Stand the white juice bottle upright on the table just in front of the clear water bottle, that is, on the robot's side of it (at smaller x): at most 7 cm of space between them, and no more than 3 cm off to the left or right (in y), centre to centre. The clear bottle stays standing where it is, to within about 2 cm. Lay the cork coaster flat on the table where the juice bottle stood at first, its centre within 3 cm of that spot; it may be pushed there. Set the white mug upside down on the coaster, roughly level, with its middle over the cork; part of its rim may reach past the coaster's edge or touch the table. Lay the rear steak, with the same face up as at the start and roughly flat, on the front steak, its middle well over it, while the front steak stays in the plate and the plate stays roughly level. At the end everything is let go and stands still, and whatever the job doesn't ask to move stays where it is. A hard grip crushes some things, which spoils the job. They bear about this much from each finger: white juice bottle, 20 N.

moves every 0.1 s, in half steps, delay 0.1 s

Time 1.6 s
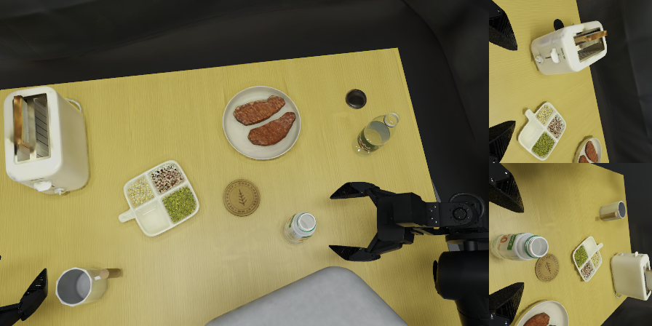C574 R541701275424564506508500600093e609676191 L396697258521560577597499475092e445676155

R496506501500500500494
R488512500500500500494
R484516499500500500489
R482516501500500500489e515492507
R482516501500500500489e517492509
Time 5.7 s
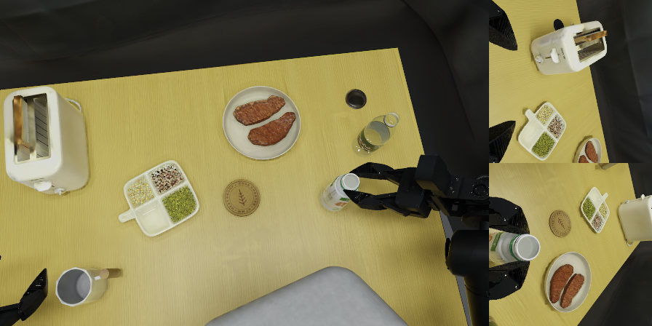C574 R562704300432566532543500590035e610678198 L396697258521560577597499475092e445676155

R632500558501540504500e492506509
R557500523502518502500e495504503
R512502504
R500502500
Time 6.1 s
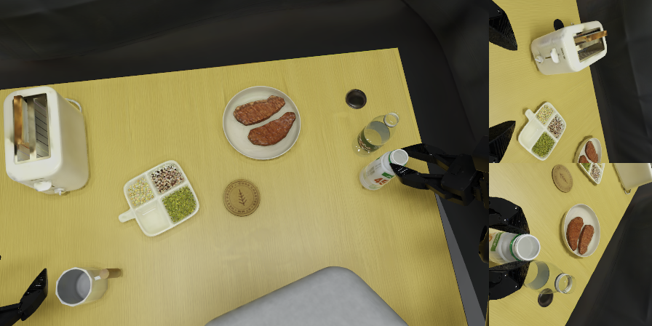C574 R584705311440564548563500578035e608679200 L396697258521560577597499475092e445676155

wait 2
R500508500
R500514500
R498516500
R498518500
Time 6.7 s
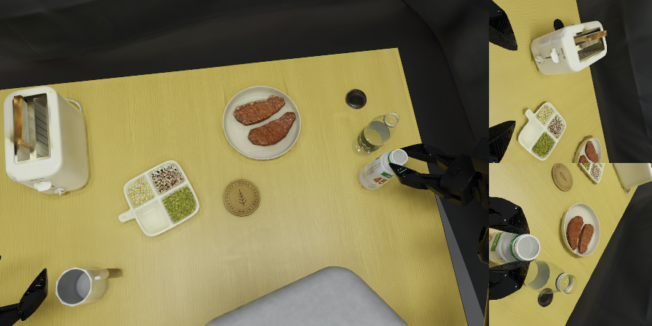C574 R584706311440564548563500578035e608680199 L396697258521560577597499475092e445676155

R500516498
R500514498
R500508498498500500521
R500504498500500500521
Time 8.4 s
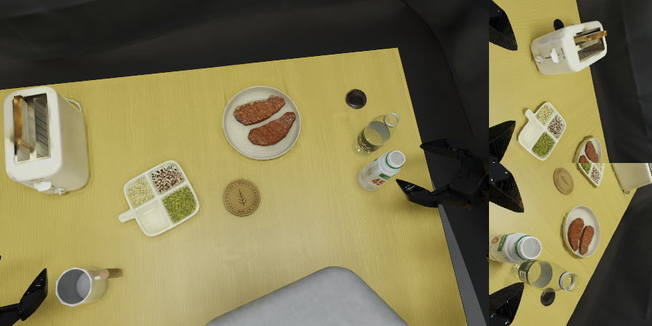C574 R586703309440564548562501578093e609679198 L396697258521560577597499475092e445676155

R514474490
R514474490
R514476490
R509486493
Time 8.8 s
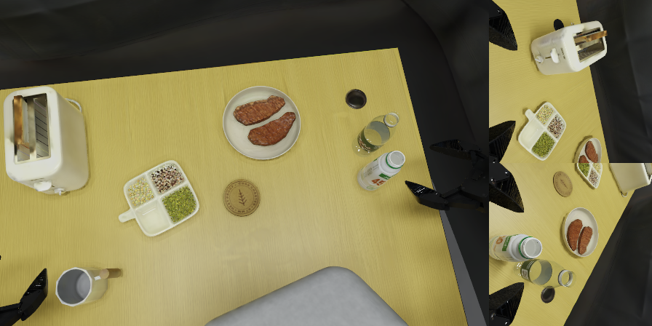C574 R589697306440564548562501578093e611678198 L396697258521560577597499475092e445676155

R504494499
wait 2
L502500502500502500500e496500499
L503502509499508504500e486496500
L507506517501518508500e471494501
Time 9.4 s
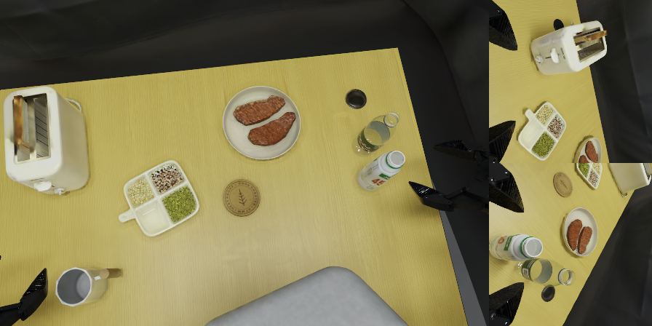C574 R590696306440564548563500578093e611677198 L396697258521560577597499474092e444676155

L512512524500528510500e459490501
L516518527498536512500e445484503
L520522528495542515500e434480506
L526528525495546517500e430474509
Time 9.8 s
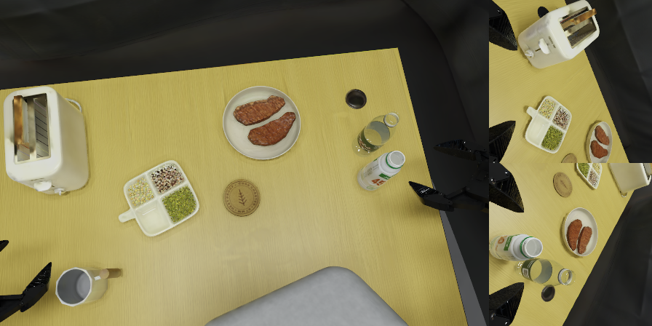C574 R590696306440564548563501578093e611677198 L398699263532562572588508454092e435673156

L530536517493552517500e425470512
L531544507491556517500e422464518
L527548498491556517500e421460522
L525554484489558516500e423456524
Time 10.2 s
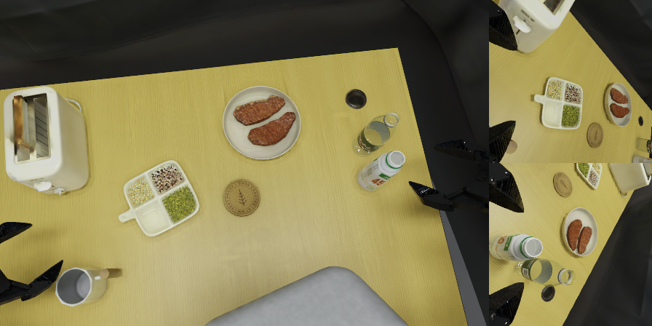C574 R590696306440564548563501578093e611677198 L404705267545569557567516428092e422668158

L521556471487558516500e426452529
L513554460485556516500e430450531
L504552450483554516500e436450534
L495548444484552514500e444452535
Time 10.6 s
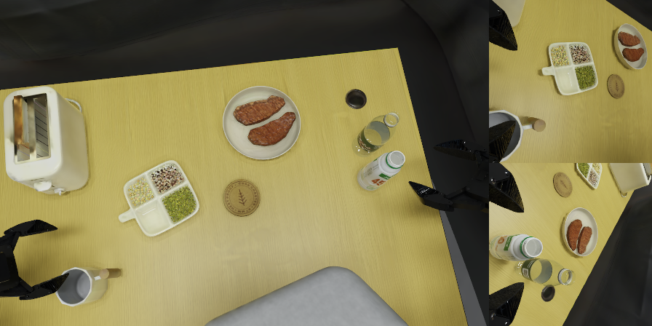C574 R590696306440564548563501578093e611677198 L408716261555579526525515404092e406657165

L487540441484548514500e451454537
L479532440484542512500e458456532
L476526446486536510500e467462529
L477520454489528508500e474468524
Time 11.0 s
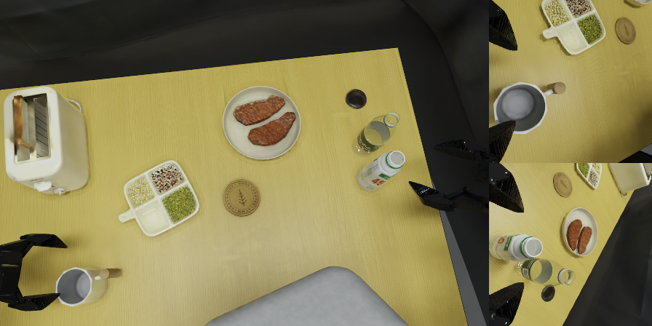C574 R590696306440564548563501578093e611677198 L406723249552585500490506401092e396649172

L481512465491520505500e481476517
L488508476493512503500e490486511
L494504489e495494503
L499502496
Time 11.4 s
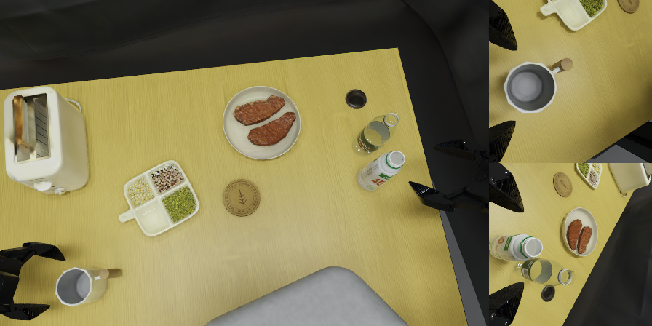C574 R590696306440564548563501578093e611677198 L403725244549587490478501402092e393645175

hold
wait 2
L502508498500502500500
L507516497500506500500
L511522498
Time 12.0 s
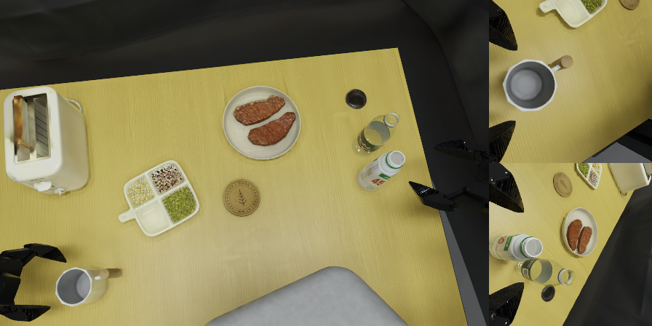C574 R590696306440564548563501578093e611677198 L403727243548587488477500403092e392644176

L510524500500504500500e490486515
L512524500e490486513
L509524493
L511526494
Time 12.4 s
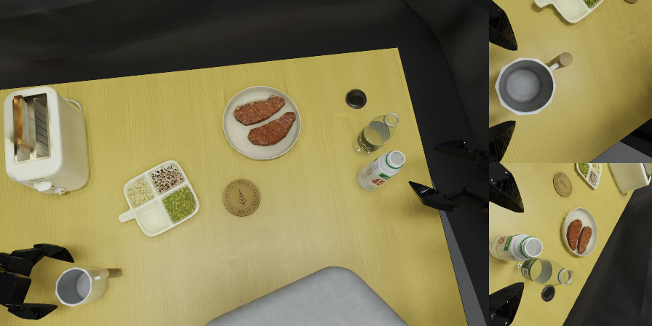C574 R590696306440564548563501578093e611677198 L405732243548587487474500403092e391643178

L510524500
L508514501
L508512499
L508516501
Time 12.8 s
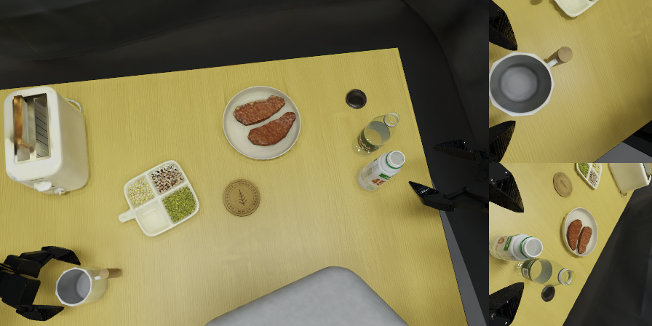C574 R590696306440564548563501578093e611677198 L407736242548587487474499403092e392644178

L510518500
L508514499
L506508501
hold
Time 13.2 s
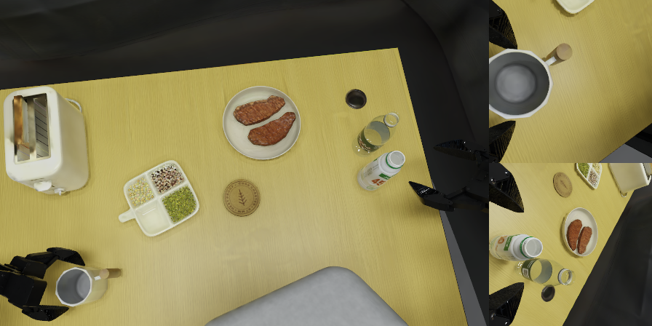C574 R590696306440564548563501578093e611677198 L408738241548587487474499404092e392645178

L499500504502500500460
L500500502502500500460
L502500502500500500460
L502496500500500500460
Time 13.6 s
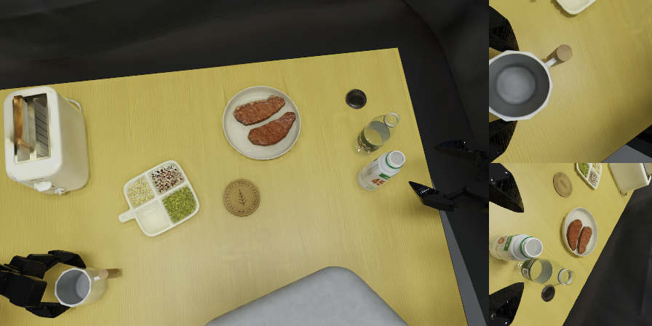C574 R590696306440564548563501578093e611677198 L408738241548587487474500404081e392645178

L500494502500500500460
L500496502500500500460
L500486502
L500474502
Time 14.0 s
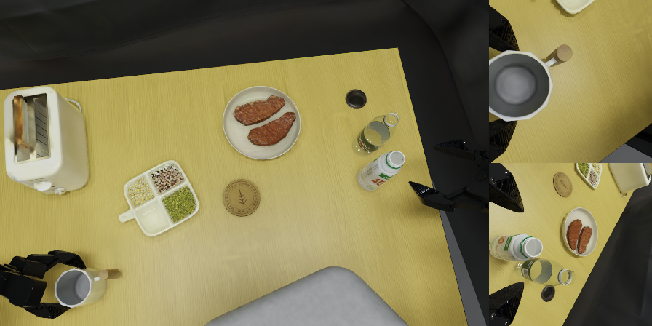C574 R590696306440564548563501578093e611677198 L408738241548587487474499403081e392645178

L499468504
L501468504
L502470502
L502472502
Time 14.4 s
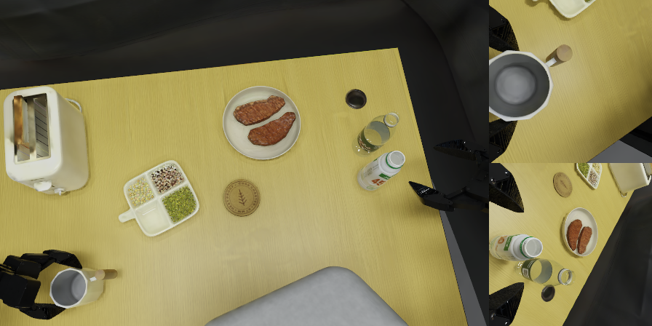C574 R590696306440564548563501578093e611677198 L408732241547587486474499404081e392643176

L502482502
L502492502
hold
hold
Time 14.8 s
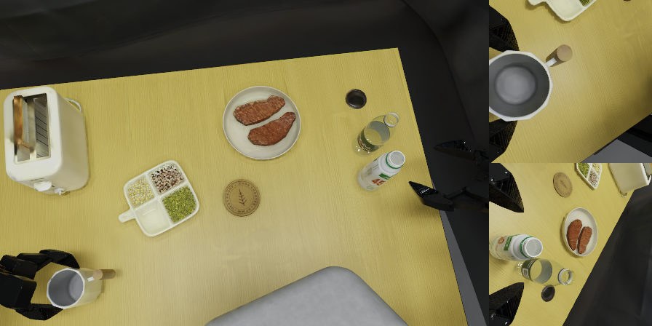C574 R590696306440564548563501578093e611677198 L408729241547587487474499404081e392643175

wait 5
L506502503500498498490e502504500
L520502511503494492490e504510499
L543502525507490483490e508518501
L563500537508486475490e512528504
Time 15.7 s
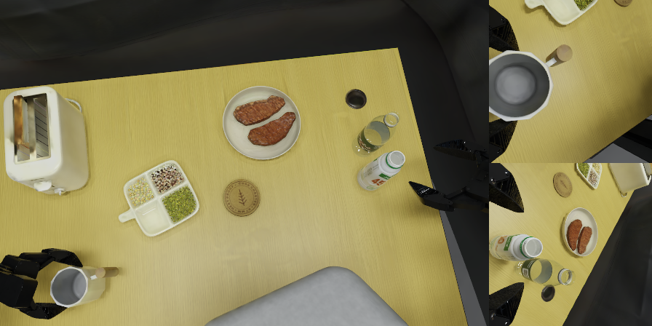C574 R590696306440564548563501578093e611677198 L411729243552585489477502403081e393644175

L579500549509482469490e517538505
L597494564512480461490e521546509
L613484577513478456490e526554514
L625472589512476451490e531560521
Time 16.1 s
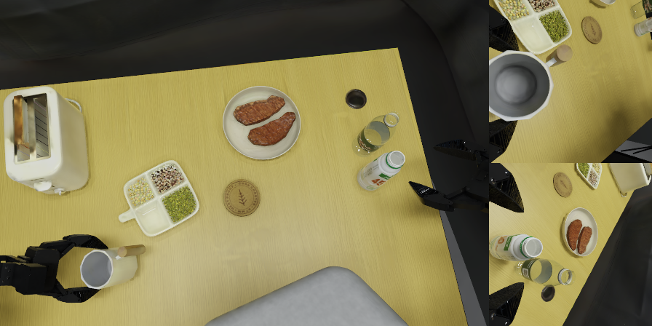C574 R590696306440564548563501578093e611677198 L429728255572570504492514401081e396652176

L636458601511476445490e533564532
L642442608510478441490e537566545
L646428613508480438490e542566555
L649414616506484436490e546564566
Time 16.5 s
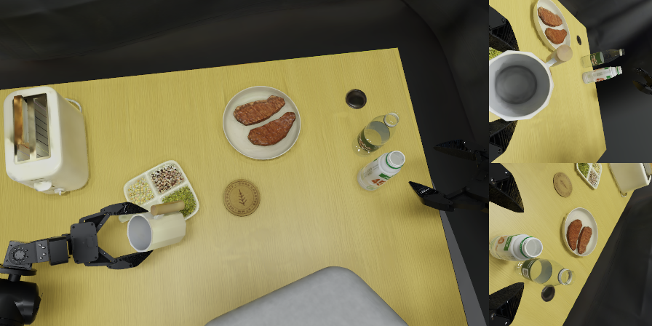C574 R590696306440564548563501578093e611677198 L456717276591535523518519403081e404665183

L652402614502490436490e550560579
L657392609498496439490e552554590
L660386597493500442490e555542596
L663380583491506446490e556532602
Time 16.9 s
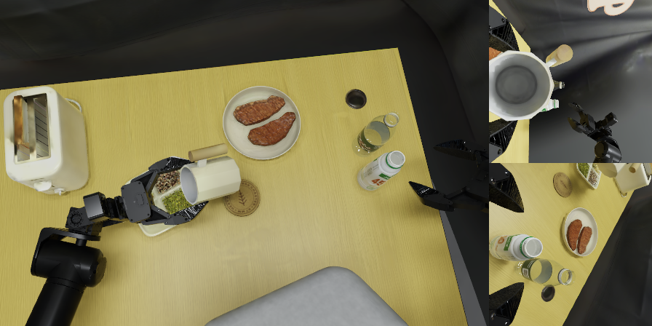C574 R590696306440564548563501578093e611677198 L487696299594491532533506406081e414676199

L665382567488514451490e557520611
L668388552484520459490e559508613
L673396532483524467490e559496613
L672406514483526477490e557484609
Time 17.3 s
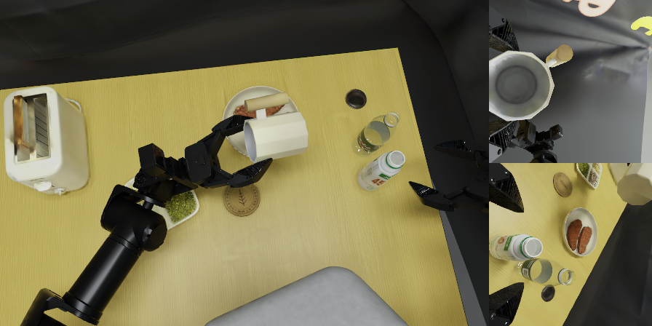C574 R590696306440564548563501578093e611677198 L519672314589463528523485404081e425680220

L669422495482530485490e554474602
L659436481483530493490e552468594
L649454470486528502490e549462585
L634470461487526506490e542458576
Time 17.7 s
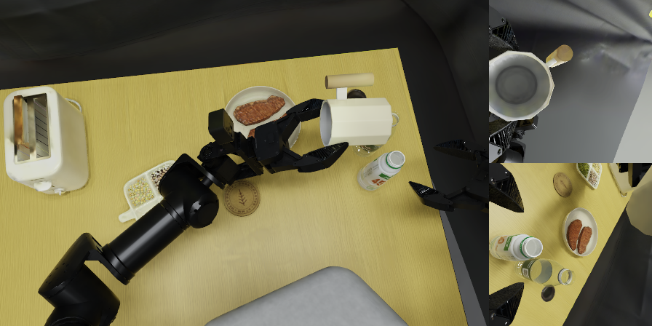C574 R590696306440564548563501578093e611677198 L548659314588456518505470405081e435676238

L619484456488524510490e540458565
L600498456492520513490e536460554
L581504463494516513490e529464545
L562508470496512512490e523468534
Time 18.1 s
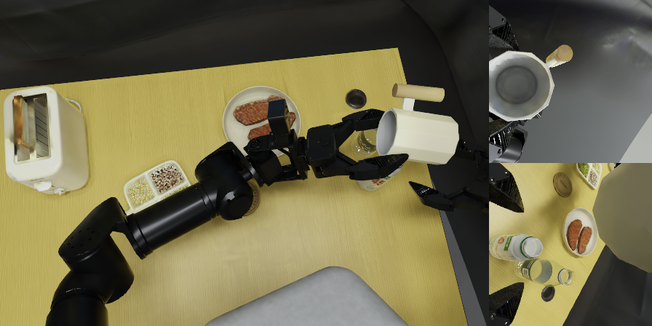C574 R590696306440564548563501578093e611677198 L574654305593463507491460409081e443667252

L542508476498508510490e516476525
L525506486499506506490e510486514
L509502495e505494507
hold
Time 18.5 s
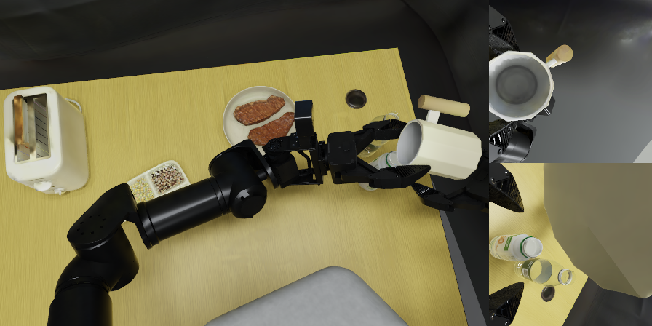C574 R590696306440564548563501578093e611677198 L582656301595468502488457410081e446663256

hold
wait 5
R496502497e498500498
R485506493499496508500e499500496
R472508485495490517500e502498498
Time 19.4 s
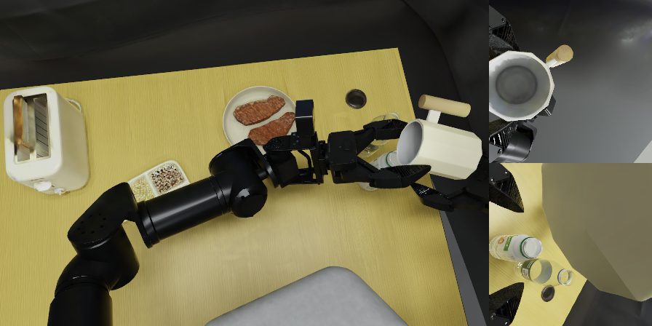C574 R589696306439564547562501579093e611677197 L582656301595468502488457410081e447663256

R463512478492486525500e504496499
R456508473491482533500e508494499
R455500468490482539500e510494500
R461488467489482545500e512492500
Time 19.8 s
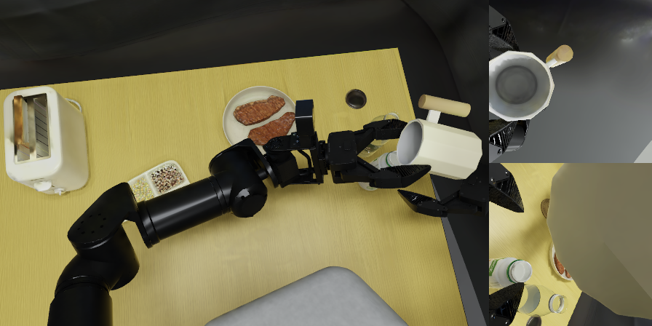C574 R580696301422551536551517585093e612676197 L582656301595468502488457410081e447663256

R467476468492484549500e512492500
R480464474494488552500e512492498
R494456477495492554500e512492498
R512448486499496555500e512490498
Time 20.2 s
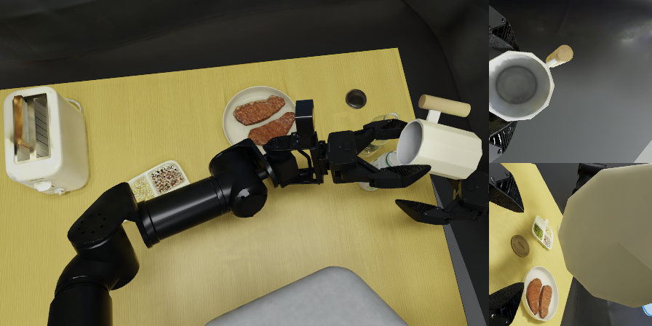C574 R574688295405519525530536588093e615675197 L582656301595468502488457410081e447663256

R528444490500500553500e512490498
R543446497502506549500e511492498
R555450501503510545500e509492497
R560458504503510541500e510492500
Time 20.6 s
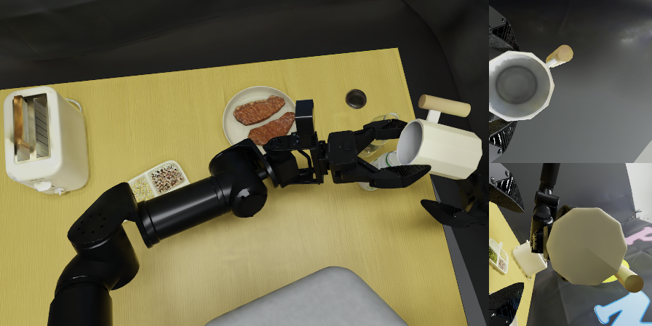C574 R580675293405481526516543589093e617673197 L582656301595468502488457410081e447663256

R560464506504512535500e510492502
R554474505502512527500e506494499
R544484501501508518500e504496499
R528492503502506511500e504498501
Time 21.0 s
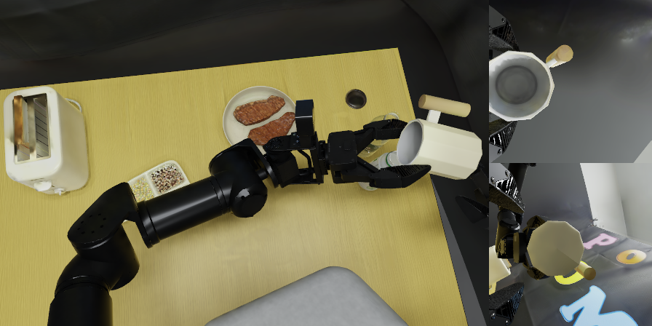C574 R591667294415459532512543589093e619672197 L582656301595468502488457410081e447663256

R512498502e502500500
hold
hold
hold
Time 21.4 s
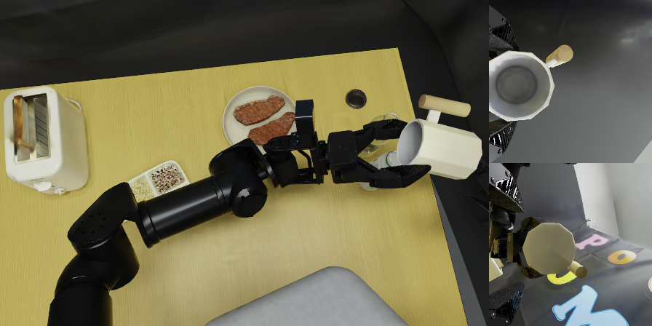C574 R594666294416456533512543590093e619671197 L582656301595468502488457410081e447663256

hold
R495496505
R490490511
R484482512
R482480513
R482478511e510492502
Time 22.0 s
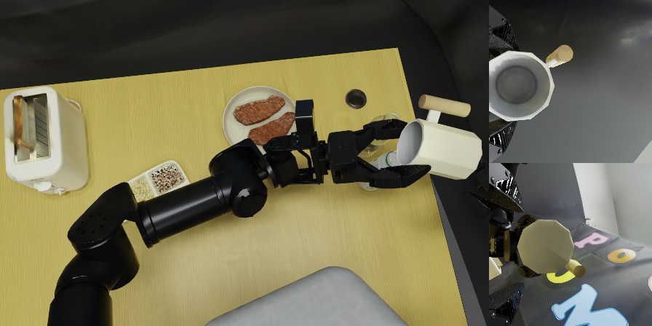C574 R592664296417456533513543589093e619671197 L582656301595468502488457410081e447663256

R482480511e512490502
R482482509
R482482509
R482482509
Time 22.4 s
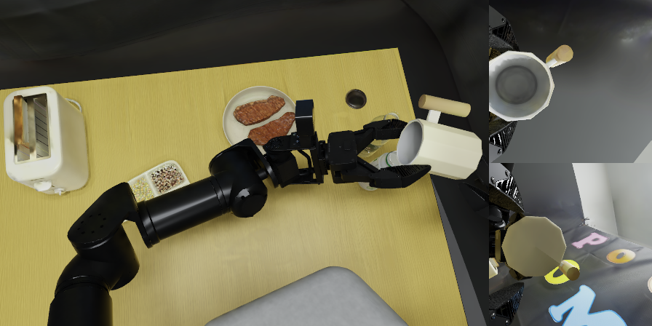C574 R589660299417456533513543589093e620670197 L582656301595468502488457410081e447663256

R484482510
R487484508
R489486506
R493492503
